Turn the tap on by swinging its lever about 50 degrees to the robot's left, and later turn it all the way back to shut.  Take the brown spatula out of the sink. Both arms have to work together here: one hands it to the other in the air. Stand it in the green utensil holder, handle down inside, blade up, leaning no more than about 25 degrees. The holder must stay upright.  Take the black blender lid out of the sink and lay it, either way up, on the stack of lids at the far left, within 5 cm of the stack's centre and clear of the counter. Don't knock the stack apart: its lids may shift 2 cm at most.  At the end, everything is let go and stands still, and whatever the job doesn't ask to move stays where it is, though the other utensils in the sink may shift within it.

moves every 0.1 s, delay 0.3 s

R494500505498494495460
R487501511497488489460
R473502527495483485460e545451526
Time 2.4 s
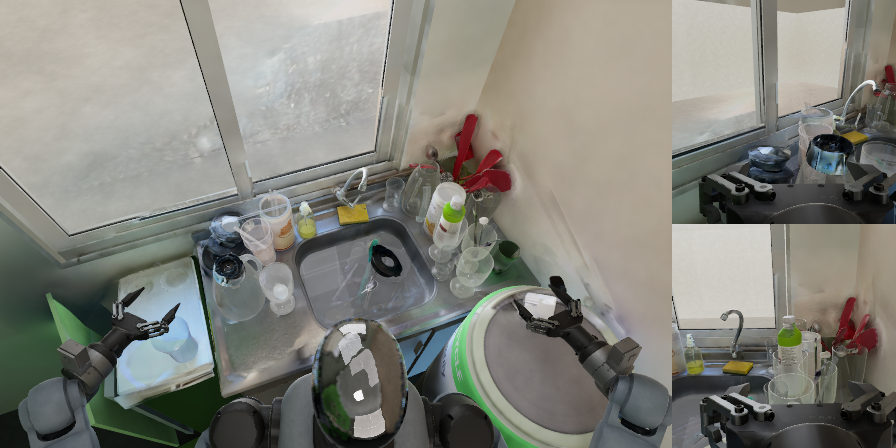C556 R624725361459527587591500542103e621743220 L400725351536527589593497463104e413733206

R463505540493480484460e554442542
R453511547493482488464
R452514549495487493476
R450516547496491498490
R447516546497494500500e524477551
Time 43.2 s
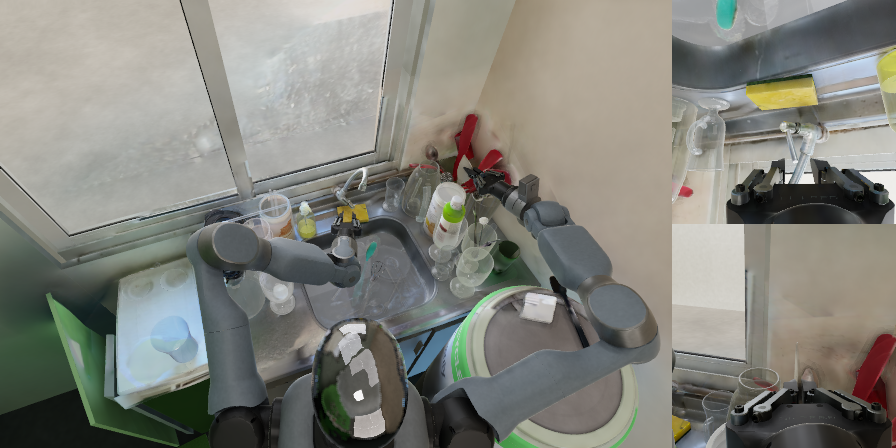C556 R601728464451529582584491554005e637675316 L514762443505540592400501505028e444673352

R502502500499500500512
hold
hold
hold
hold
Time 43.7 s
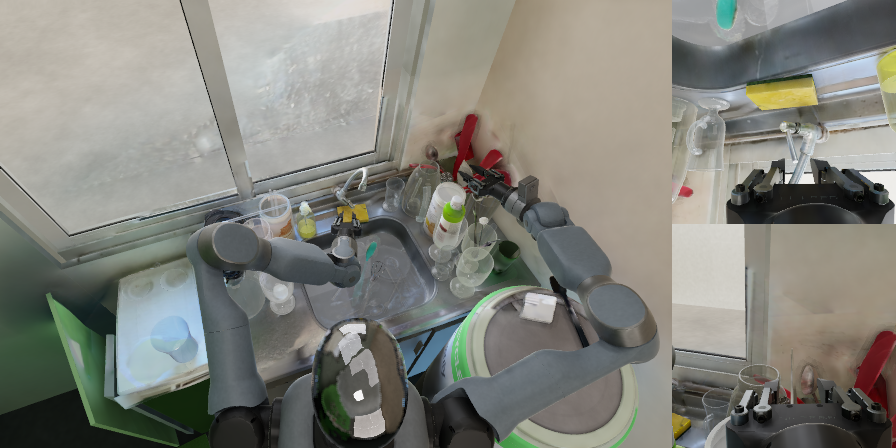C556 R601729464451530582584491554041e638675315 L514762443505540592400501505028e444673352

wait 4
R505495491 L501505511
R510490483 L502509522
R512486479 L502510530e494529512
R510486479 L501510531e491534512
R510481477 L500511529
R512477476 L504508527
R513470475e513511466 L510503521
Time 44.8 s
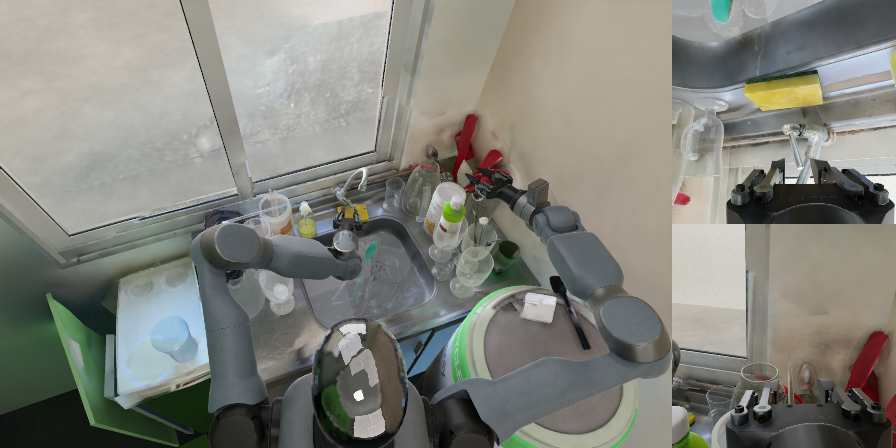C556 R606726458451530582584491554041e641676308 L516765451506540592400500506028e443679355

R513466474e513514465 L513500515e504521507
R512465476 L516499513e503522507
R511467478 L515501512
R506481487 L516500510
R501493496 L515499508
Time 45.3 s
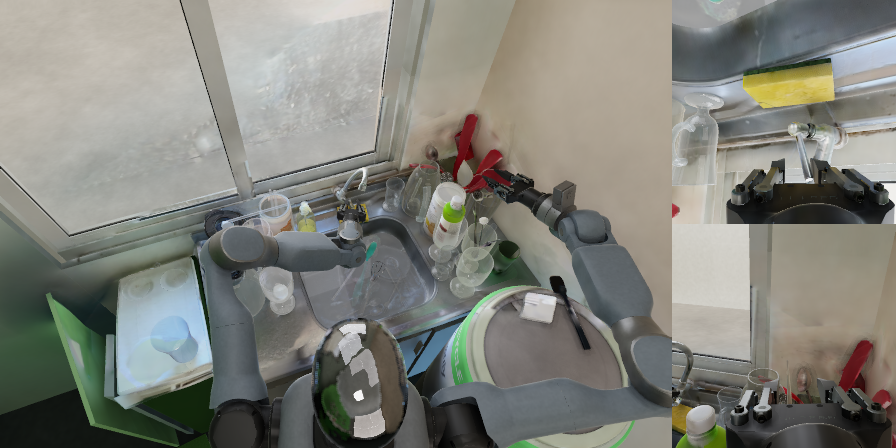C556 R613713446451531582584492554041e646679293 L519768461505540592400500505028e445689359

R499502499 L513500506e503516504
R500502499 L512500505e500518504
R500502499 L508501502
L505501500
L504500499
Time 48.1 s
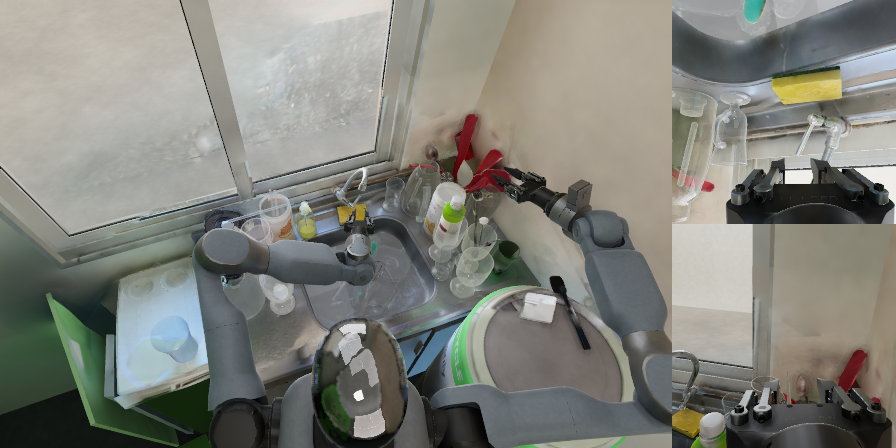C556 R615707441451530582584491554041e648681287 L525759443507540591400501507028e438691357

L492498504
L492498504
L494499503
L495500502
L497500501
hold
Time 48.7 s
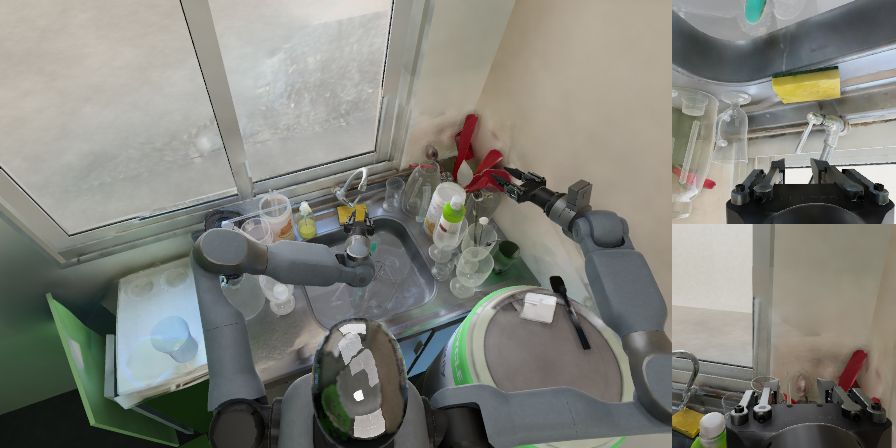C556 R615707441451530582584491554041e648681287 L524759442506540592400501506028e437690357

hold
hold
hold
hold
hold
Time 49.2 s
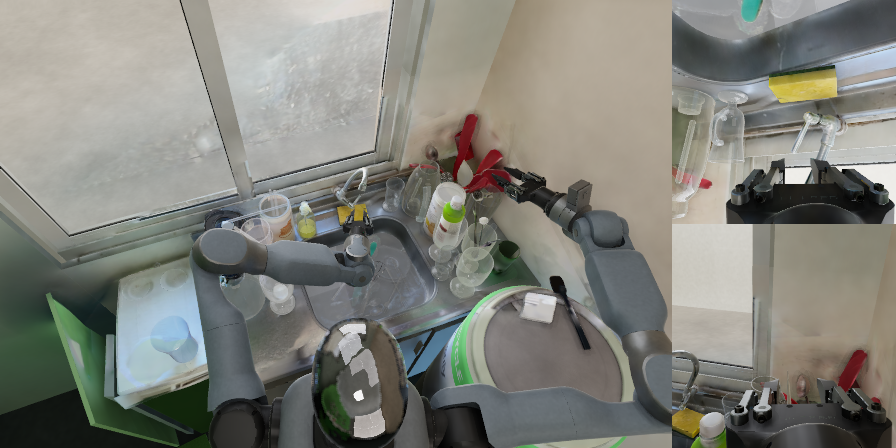C556 R615707441451530582584491554041e648681287 L523758442505540592400501505028e437690357

hold
hold
hold
hold
hold
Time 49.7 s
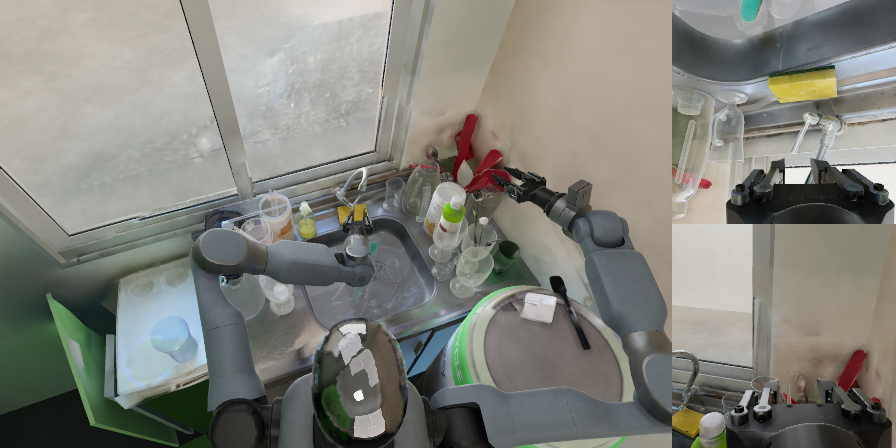C556 R615707441451530582584491554041e648681287 L523759442505540592400501505028e437690357

hold
hold
hold
hold
hold
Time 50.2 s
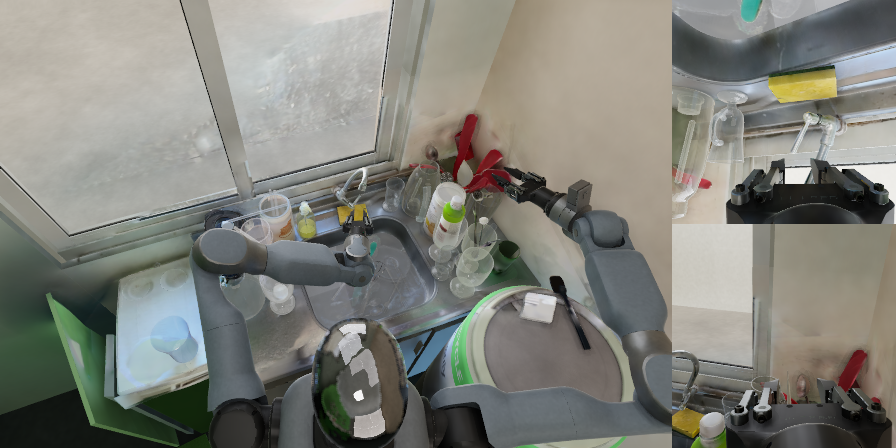C556 R615707441451530582584491554041e648681287 L523758442505540592400501505028e437690357

done
